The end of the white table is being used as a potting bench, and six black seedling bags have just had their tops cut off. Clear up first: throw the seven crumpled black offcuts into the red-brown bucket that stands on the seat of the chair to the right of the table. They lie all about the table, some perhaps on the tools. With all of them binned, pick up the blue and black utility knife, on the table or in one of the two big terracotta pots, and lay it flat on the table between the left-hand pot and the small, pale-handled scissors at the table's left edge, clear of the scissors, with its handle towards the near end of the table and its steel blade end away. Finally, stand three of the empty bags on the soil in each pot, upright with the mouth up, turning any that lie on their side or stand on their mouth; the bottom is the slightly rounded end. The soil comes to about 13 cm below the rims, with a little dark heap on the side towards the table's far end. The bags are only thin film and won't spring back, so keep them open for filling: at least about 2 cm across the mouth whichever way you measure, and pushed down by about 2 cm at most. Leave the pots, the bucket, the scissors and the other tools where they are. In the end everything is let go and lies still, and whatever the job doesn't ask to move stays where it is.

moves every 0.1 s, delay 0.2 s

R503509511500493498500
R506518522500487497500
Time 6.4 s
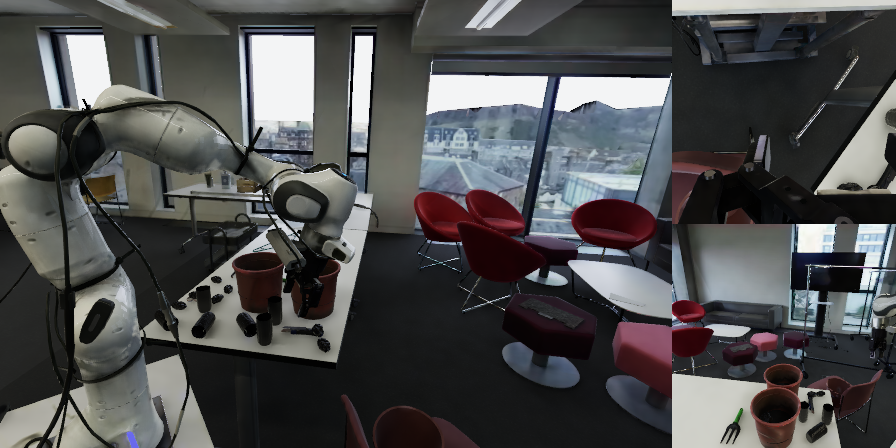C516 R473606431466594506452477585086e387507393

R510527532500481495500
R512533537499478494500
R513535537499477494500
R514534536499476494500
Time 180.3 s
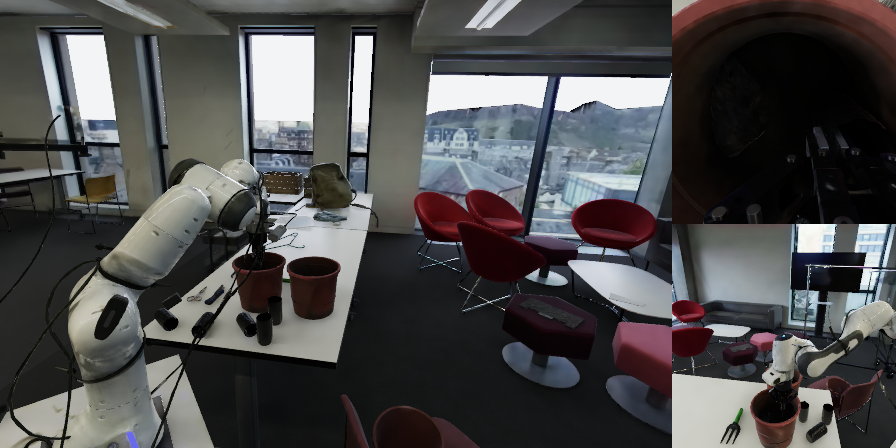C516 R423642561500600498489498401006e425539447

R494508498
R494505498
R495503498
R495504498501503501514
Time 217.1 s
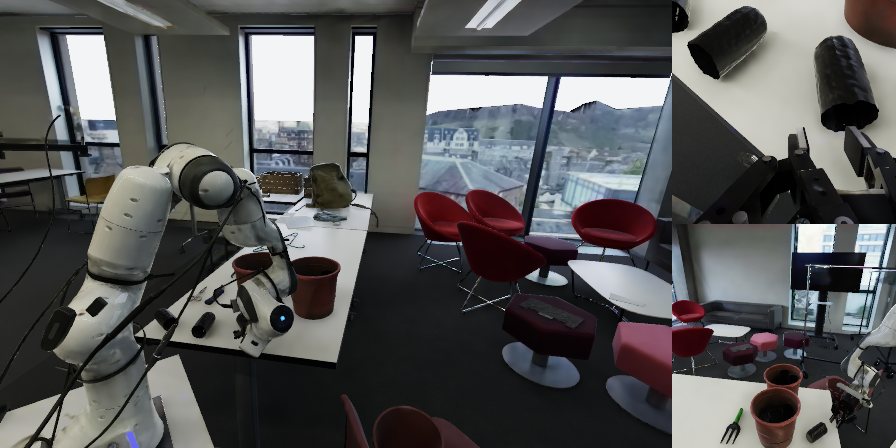C516 R424670499454558568584502554033e426523421

R502505508e504505507
R504504509502499498500
R504503509502499498500
R504504508502499498500
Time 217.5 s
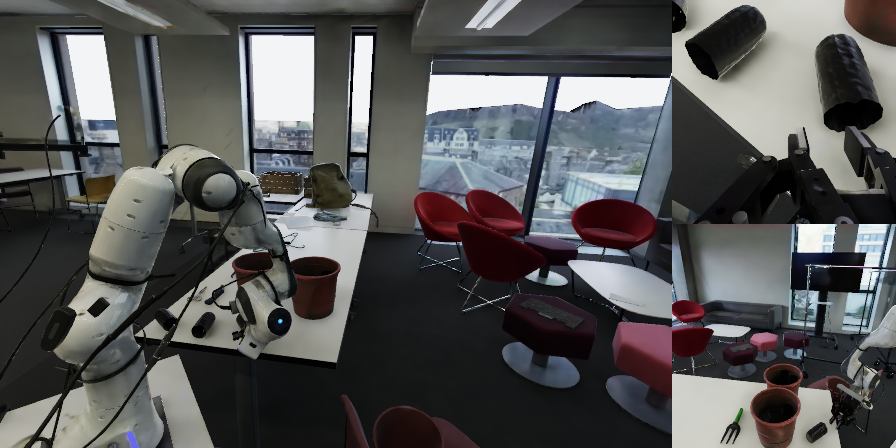C516 R424671499455557568584503554033e427524422

R504504507
R504504506
R503503504
R502502502
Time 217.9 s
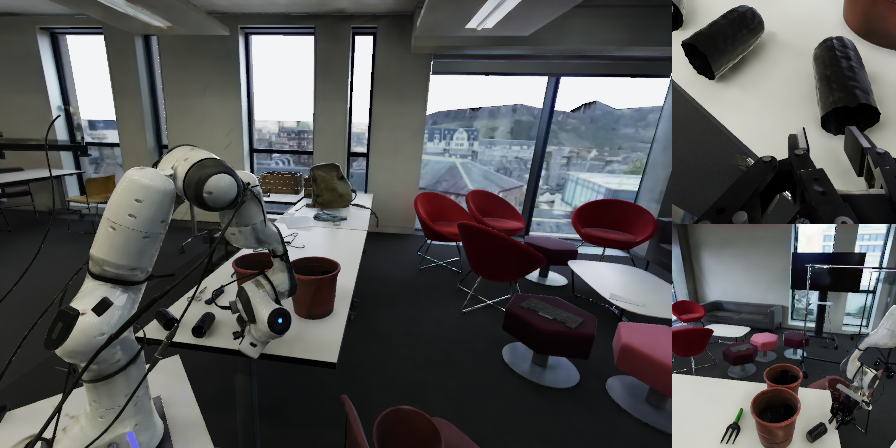C516 R424671501455557569584500555033e427524423

hold
hold
hold
hold
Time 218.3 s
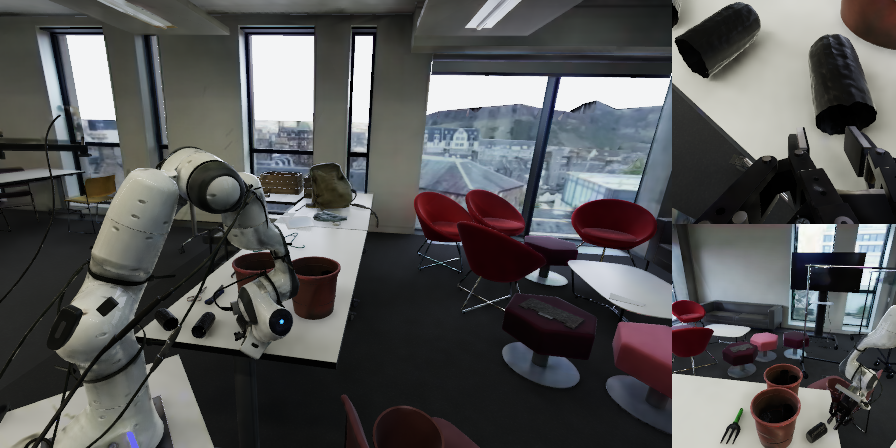C516 R425672501455557569584500555033e428525423

hold
R500498500
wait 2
R500498500
hold
R498500504
R496501507
R494504510
R492507512
R491510513
R491513514
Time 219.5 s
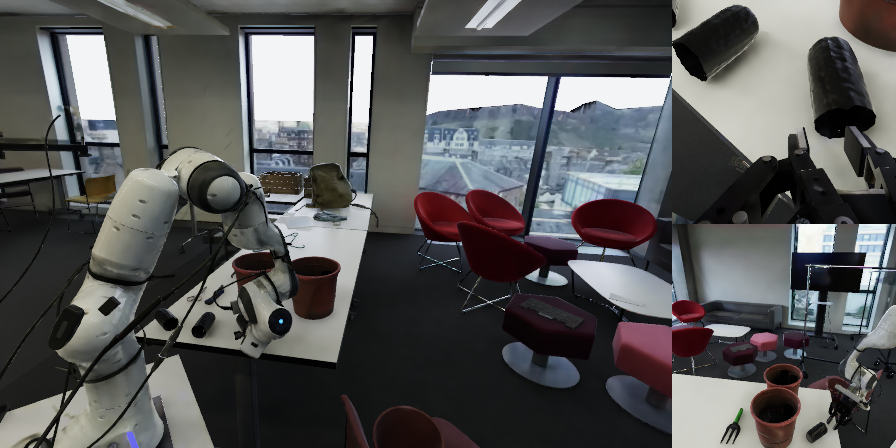C516 R424672503455557569584500554033e428526425

R491516514
R490517514
R491517513
R492515512
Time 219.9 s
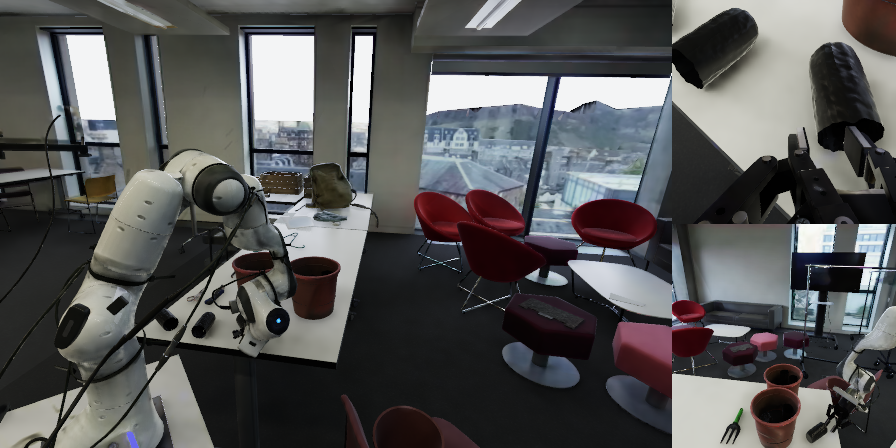C516 R421674506455556569584500554033e429527427

R494513509
R496510507
R499507504499500499467
R500504501499500499467
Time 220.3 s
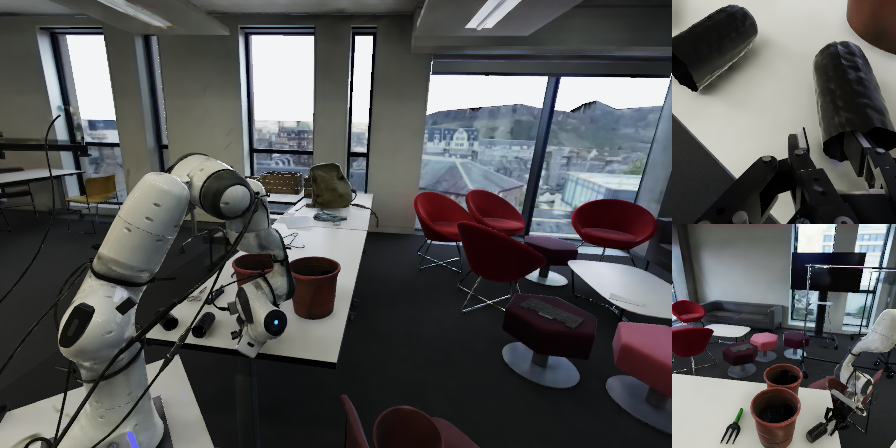C516 R419676509455556569584500554033e431530429

R500503501499500499470
R500502500499500499481
R500502500499500499490
R499502499499499499495
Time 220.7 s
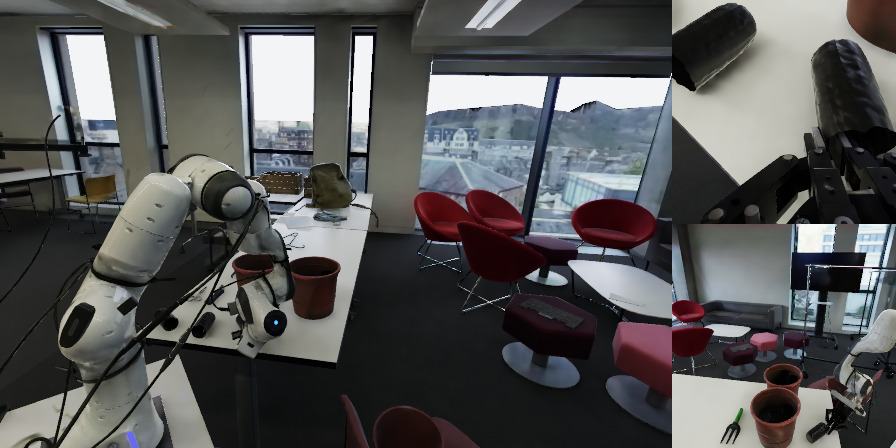C516 R420677509455556569584500554006e431530429

R500478501498496498495
R501455502497494497495
R505445505494487495495
R507441505491481493495
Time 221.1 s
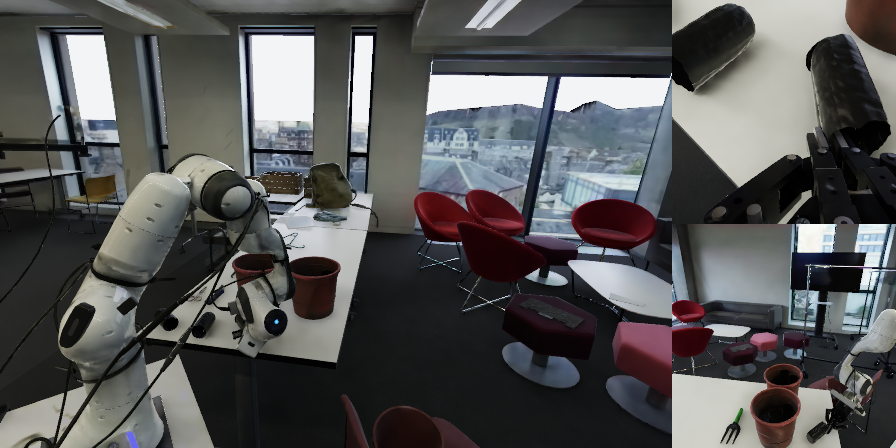C516 R420674510454557568583499556005e428528428

R507449504489478492495
R507458506488477491495
R506467507489476491495
R507473508489476491495
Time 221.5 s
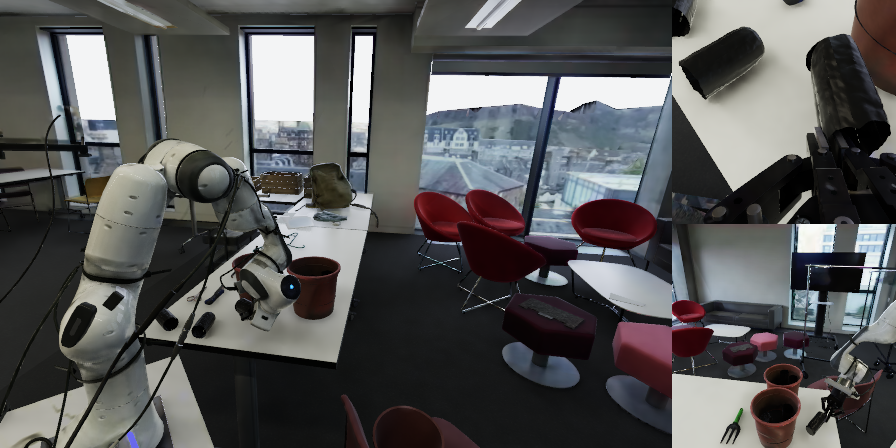C516 R424659513447566553569497572005e419520425

R510476507490476491495
R513478507491476491495
R514478508492476491495
R514478508492476490495
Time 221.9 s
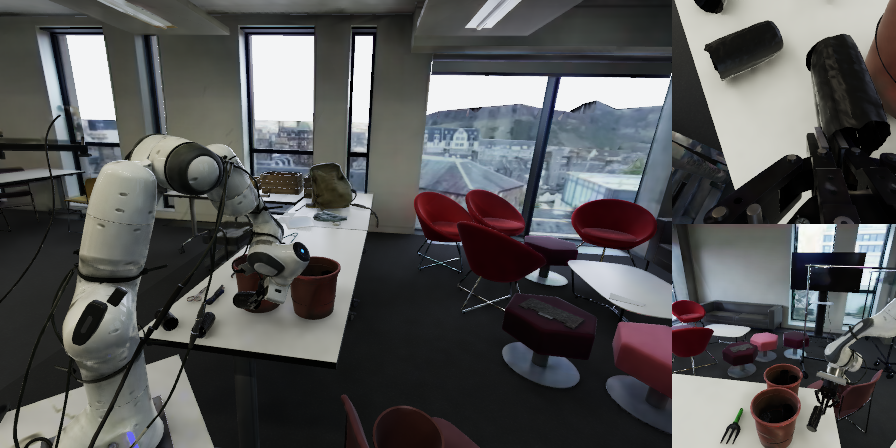C516 R426652516444576533548496588005e414518425

R514478509493476489495
R515479509494476489495
R515480510495476489495
R517481509495476489495
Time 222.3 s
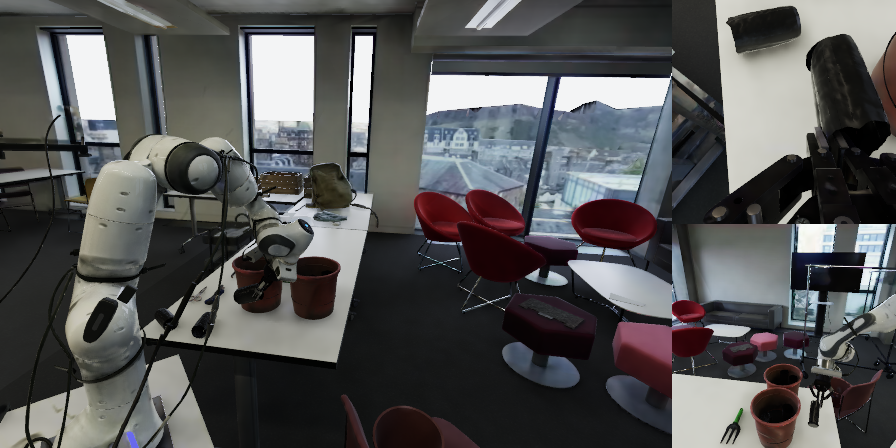C516 R430644519448584516523496597005e413518426

R517482510496475489495
R518482510496475488495
R518482510498474488495
R519482510499473489495
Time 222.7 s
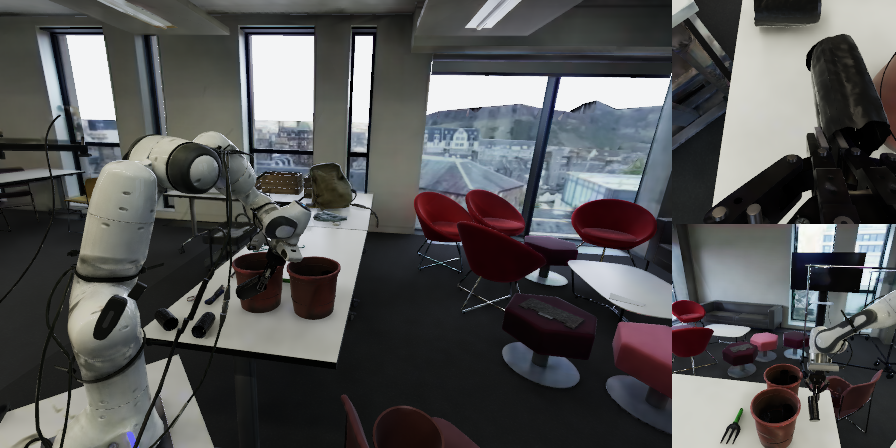C516 R433638522458591503498496600005e411518428

R519481510500473489495
R519481510501473489495
R519481511502473489495
R518480511502473489495
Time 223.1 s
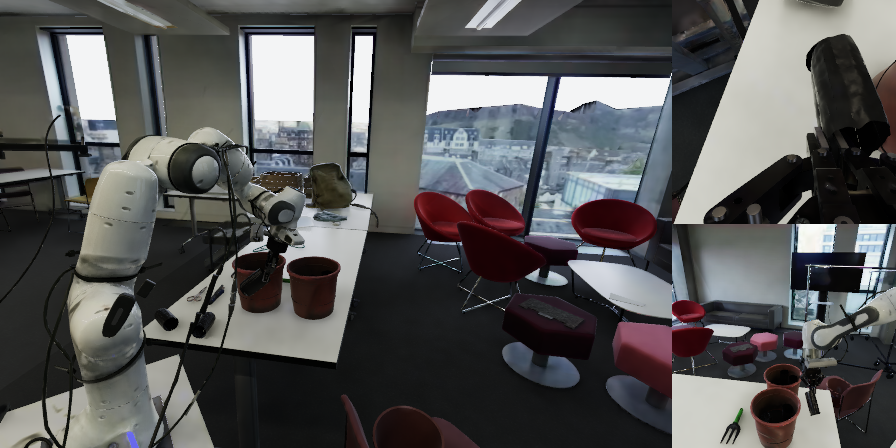C516 R438631526472596495470496595005e410519430

R518479512503472489495
R517478512504472489495
R516476512505472490495
R516476513506473490495
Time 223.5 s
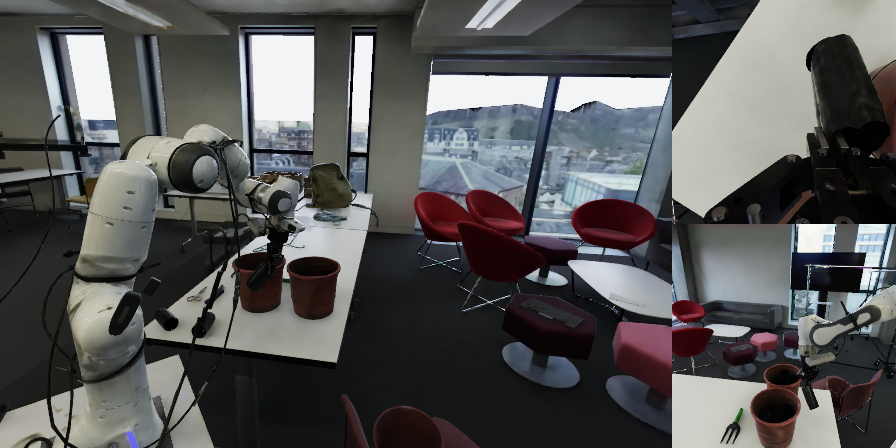C516 R442626530482598494448496585005e409518431

R516475514507473490495
R516476515508473490495
R516476515509472490495
R517476515510472491495
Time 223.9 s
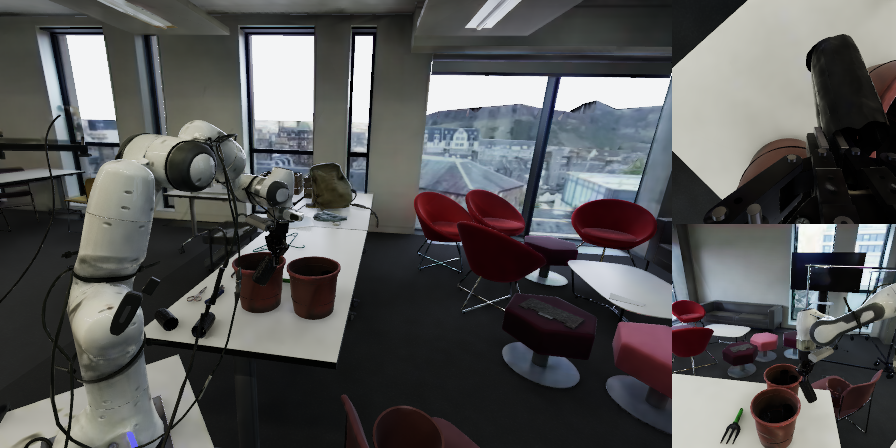C516 R445620534492600498428496569005e407518430

R518476514510472491495
R518477513511473492495
R518478512511473493495
R517479512511473494495
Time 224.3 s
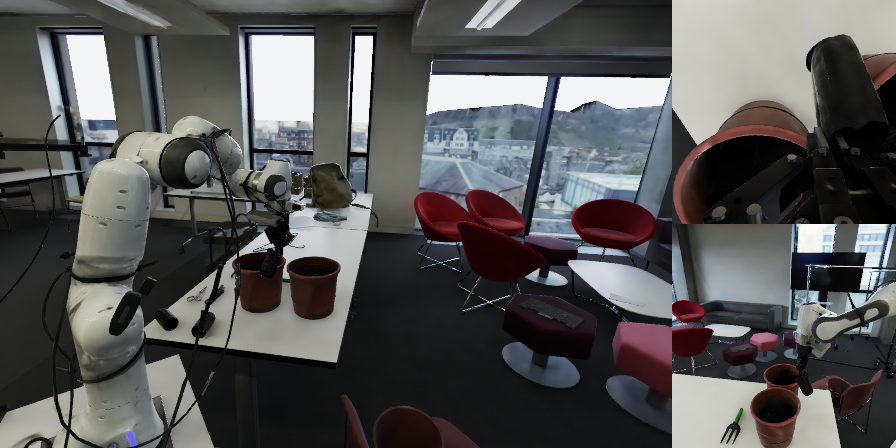C516 R449613540498600507412495547005e406516428

R515480512512473495495
R514480513512473496495
R515482513513473497495
R515483514513473498495
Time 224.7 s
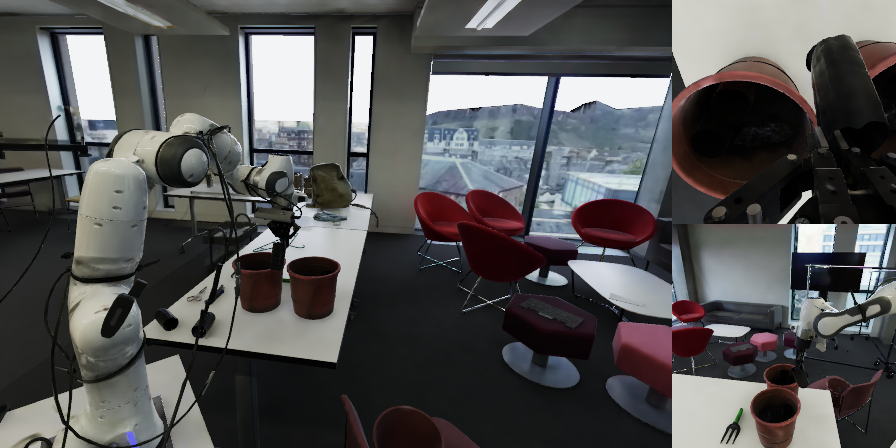C516 R453606545500598519402495521005e406515426

R517487516514473499495
R518489518514473499495
R520493521515474500495
R521497525515474501495
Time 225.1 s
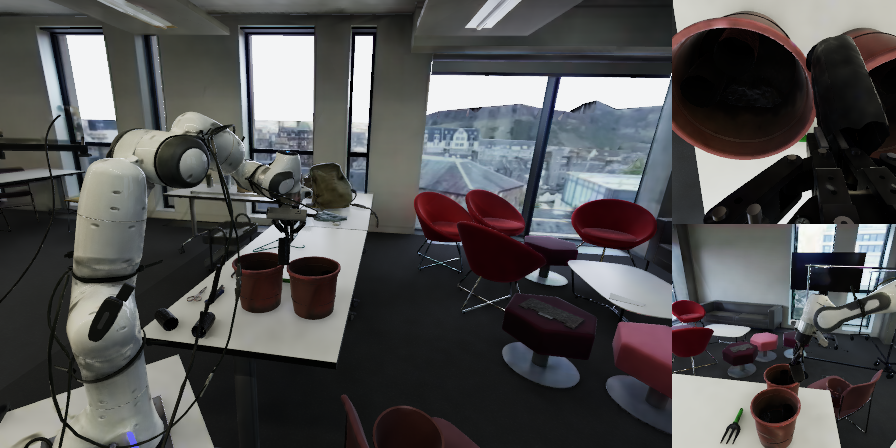C516 R457602549494595531400496494005e408516425

R521501527515475502495
R520503527514477503495
R517503524512481503495
R515503521511484503495e527518511
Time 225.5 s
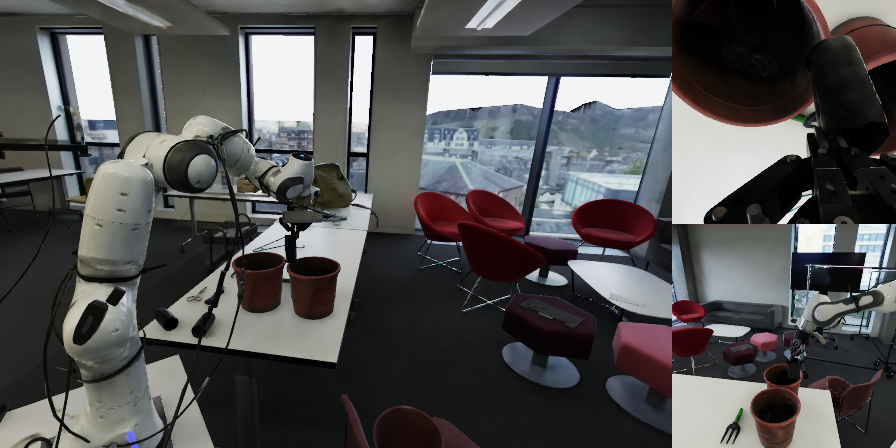C516 R462602554484590540405497470005e413518426

R511502518509486503495e524516510
R509502515508487503495
R509502512506488503495
R509502511506489503495
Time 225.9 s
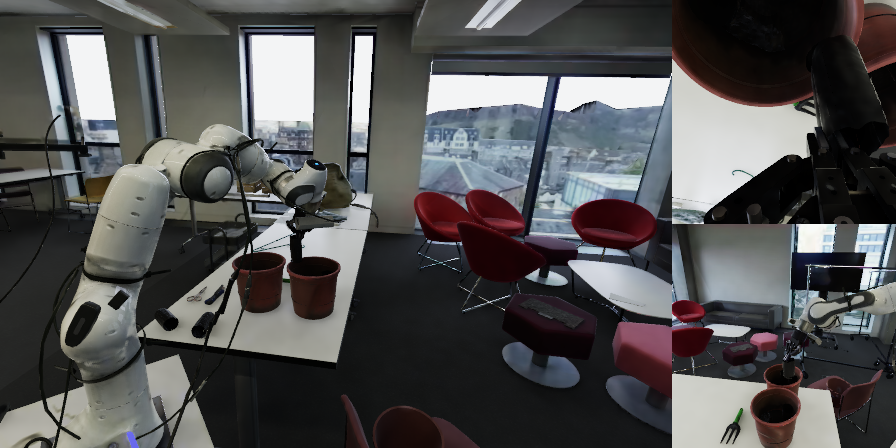C516 R465604559477586545410498457005e419522428

R508501509505491503495
R507500508504492503495
R505500507504493503495
R504498505503494503495
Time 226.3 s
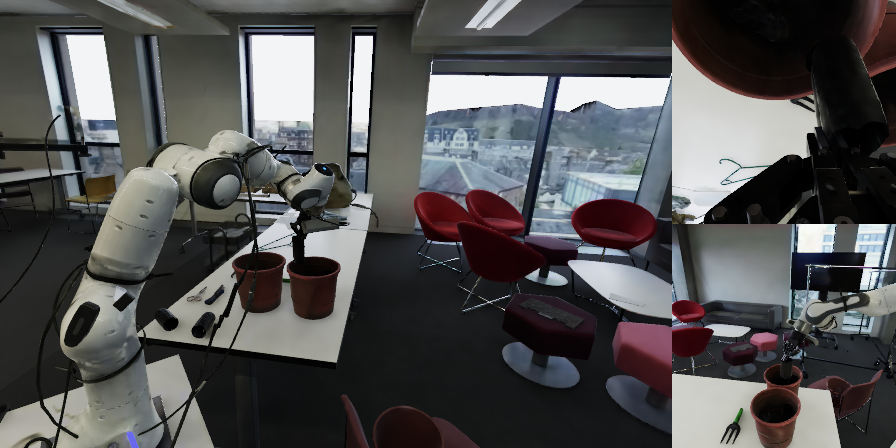C516 R467605561473584547413499451005e423525430

R503497504503496502495
R502497502502497502495
R502496502502497502495
R502497501501497502495
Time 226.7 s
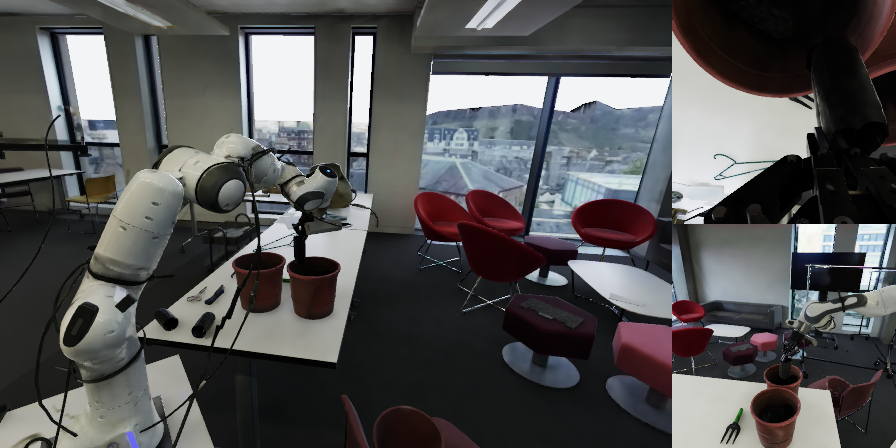C516 R467605562471583547415499448005e425526430

R502498501
R502499501
hold
hold
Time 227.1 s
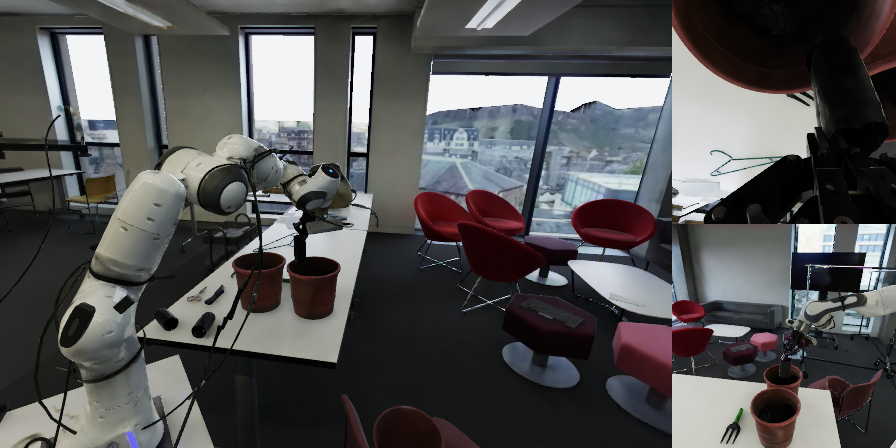C516 R468605562468582548416498446005e426527430

hold
hold
hold
hold
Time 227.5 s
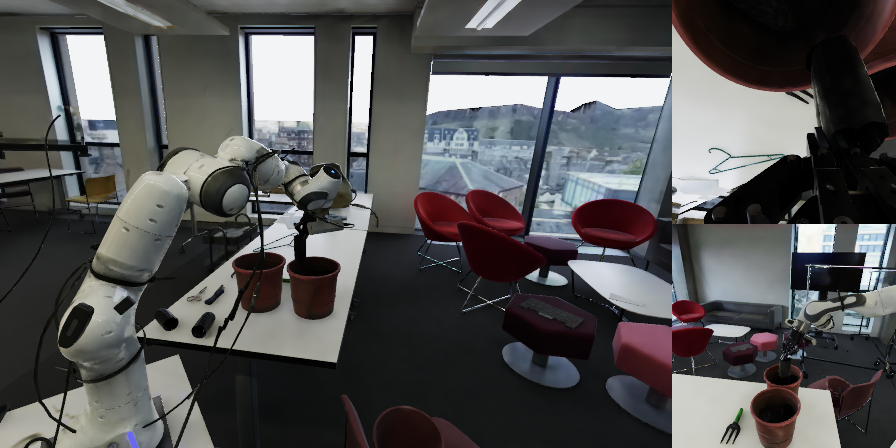C516 R468605562467582548416498446005e427528430

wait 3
R501516500
R501530501
R501544503
R502553504
R503556504
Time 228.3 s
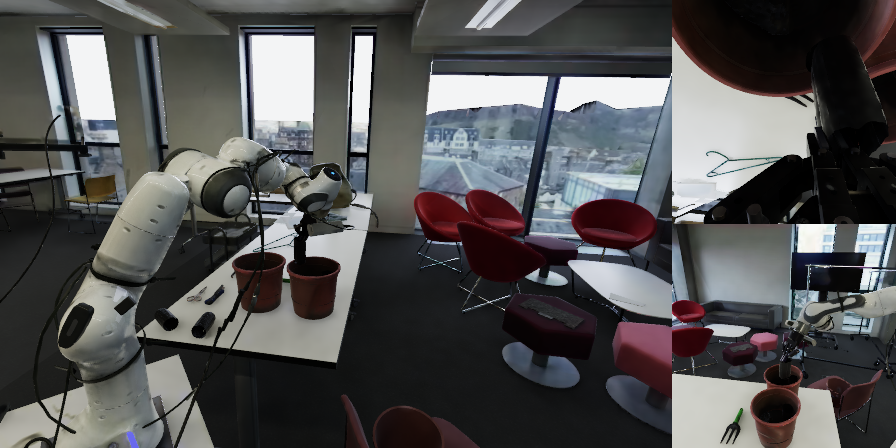C516 R467609562466582546416497445005e428529431

R502555504501502498495
R503552503501502497495
R503546502501502497495
R503540501501501497495
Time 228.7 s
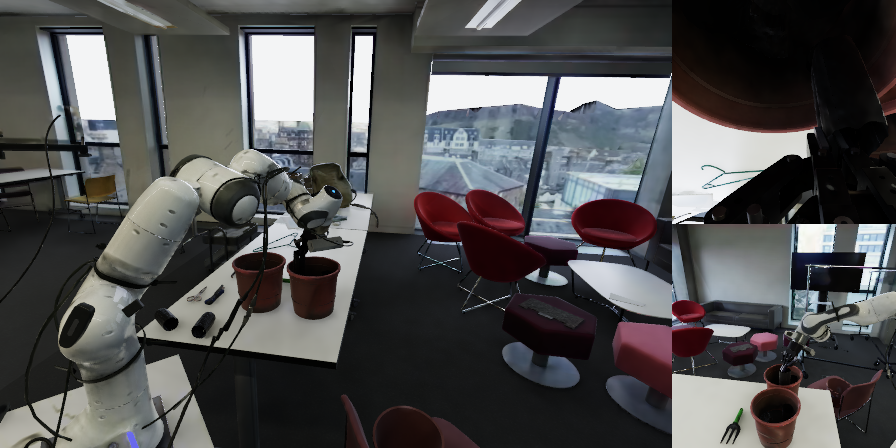C516 R467625562465582547416496445005e432534433

R504534500501501497495
R504528500501501497495
R504521501501502496495
R504518500500502496495
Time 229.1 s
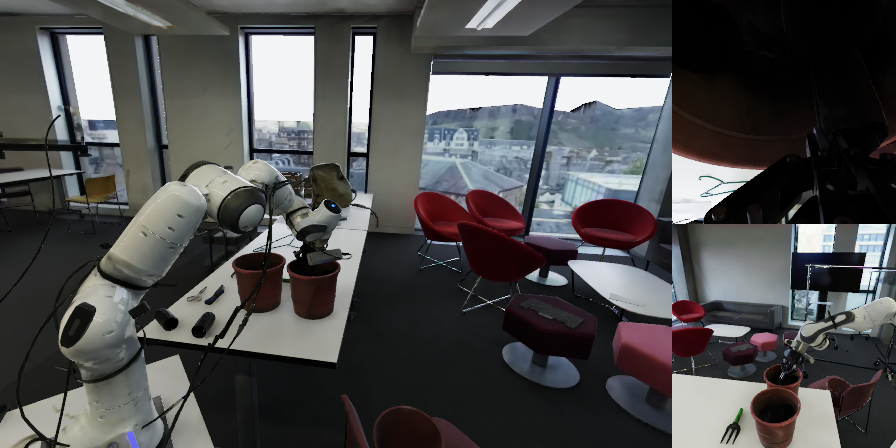C516 R467635562465581547417496445005e435537435

R503516500500502497495
R503515499500501497495
R503514499500501497495
R503515499500501497495
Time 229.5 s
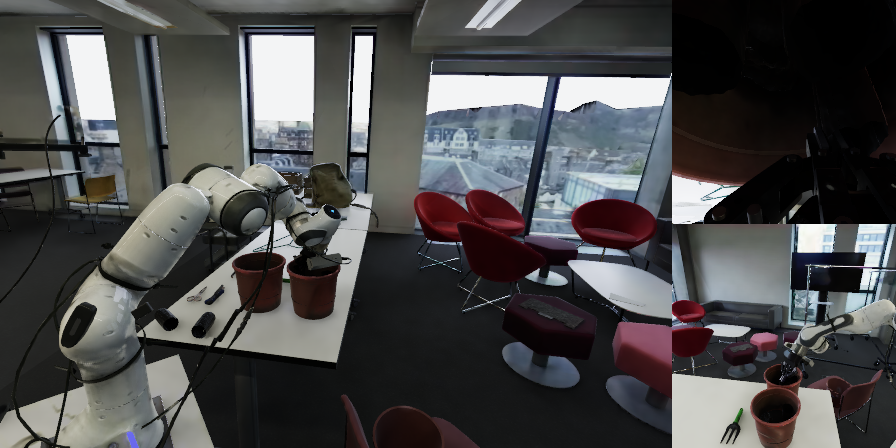C516 R467638562465581547416496445005e436539435

R503515498500502496495
R503513498500502496495
R503511498500501496495
R502508498500501497495
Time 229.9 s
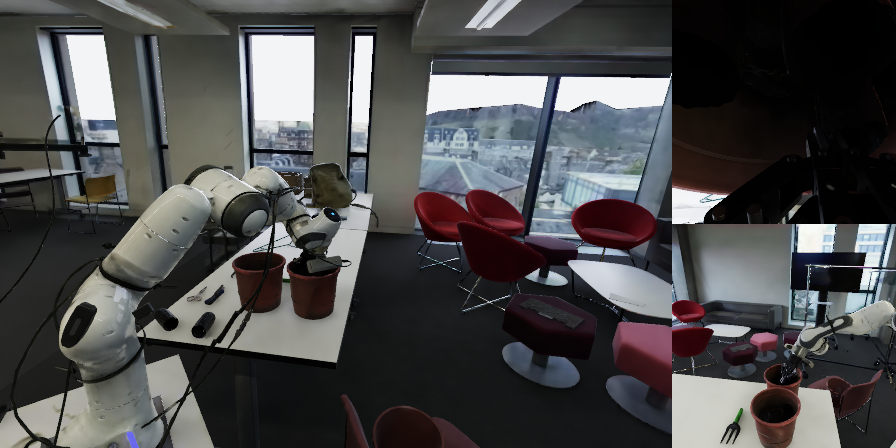C516 R467640562466581547416496445005e437539436

R502508499500501497514
R502509499500501497514
R502508499500501497513
R502507499
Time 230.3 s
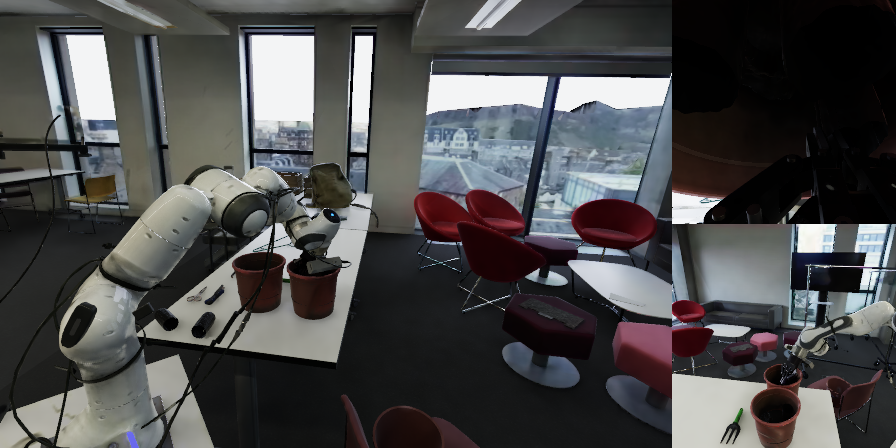C516 R467641562466581547416497445017e437540436

R503505499
R503504500
R502503499
hold
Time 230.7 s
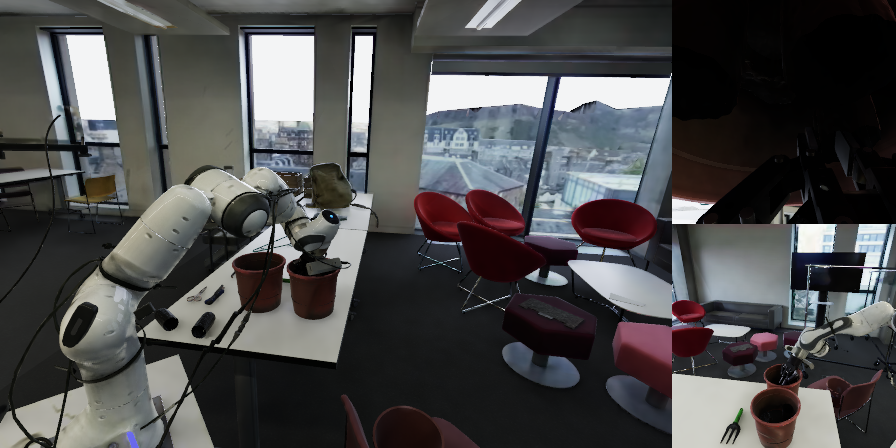C516 R467643562467582547416498446019e436540436

hold
hold
hold
hold
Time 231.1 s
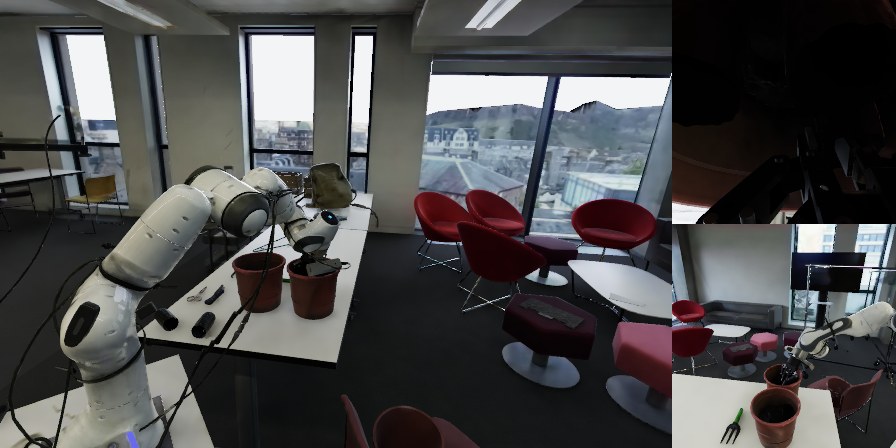C516 R468643562468582547416499446019e436540436

R500498499
R499498500
R499498500
hold
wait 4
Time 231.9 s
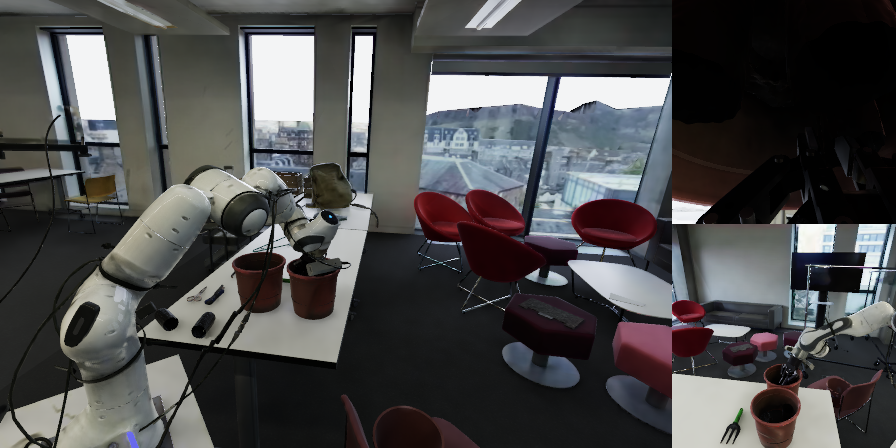C516 R467643562468582547416499446019e436539436

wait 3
R506480488499502500500
R512460476
R507448468495509498500
R497444463491516497500
R481456463487521496500
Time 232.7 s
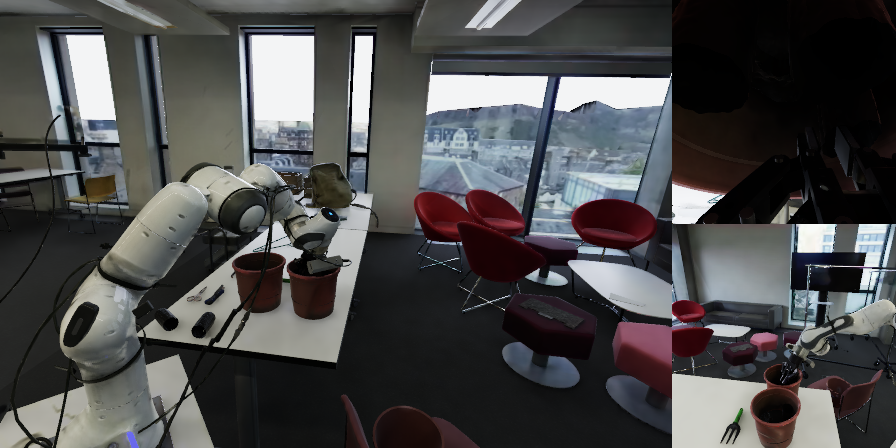C516 R471636559471582549414500448019e432534434

R470468465484524496500
R465483467484526495500
R466493469484527495500
R466501469484527495500
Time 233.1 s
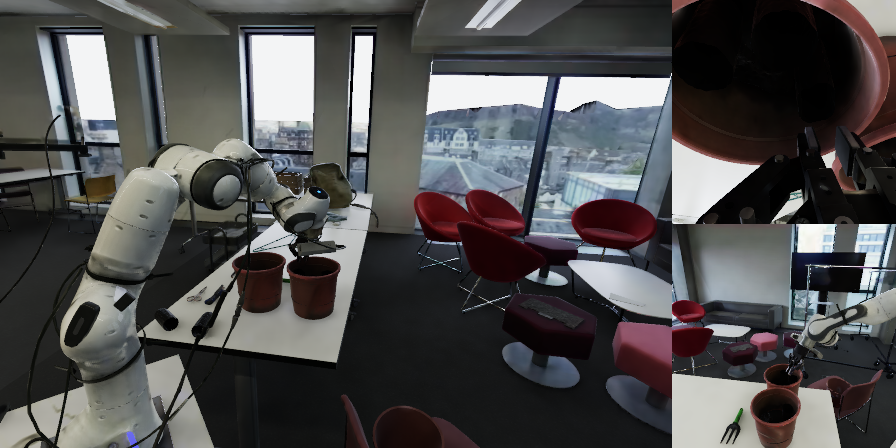C516 R465623551483589543406497467019e420523429

R468505469484527496500
R468508471485527497500
R468510473486527498500
R468512473485527499500
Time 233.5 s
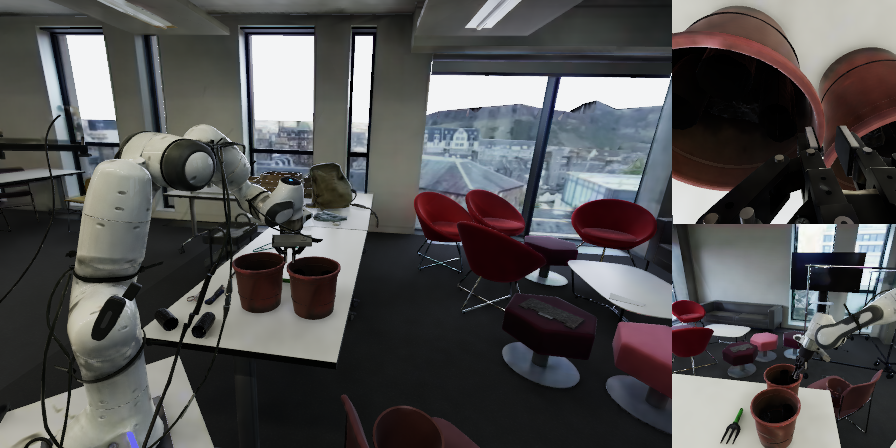C516 R454623544495595532400497492019e407516426

R467514473485527500500
R467515473484527501500
R467515473484527502500
R468516474485527503500
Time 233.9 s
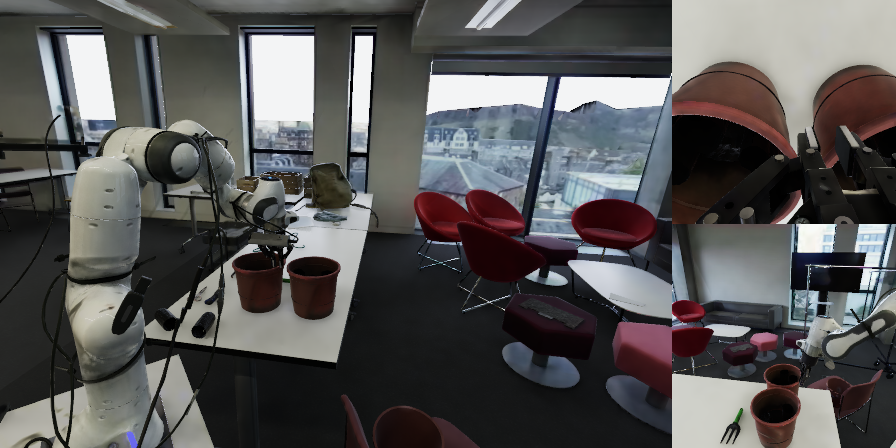C516 R442627536501598518402497522019e401514424

R468516475485527503500
R469517477485527504500
R469518478485527504500
R468518480486526505514
